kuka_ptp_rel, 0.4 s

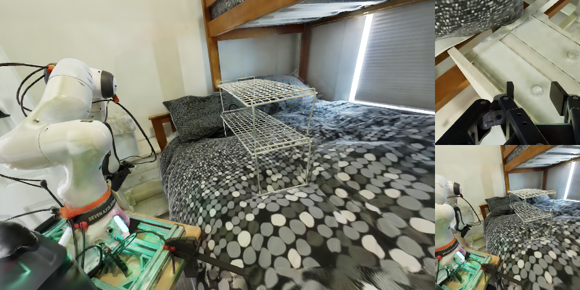R joints 29 52 23 -126 -137 109 107, 439 388 -79, 88 10 -46, -44 54 -72, 47. Camera -233 -559 484, 82 37 -44, 35 -93 -14

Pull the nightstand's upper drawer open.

PTP_REL {A1 1.18, A2 2.07, A3 -1.08, A4 1.53, A5 -2.40, A6 -0.55, A7 -1.00}
GRIP(46.3)
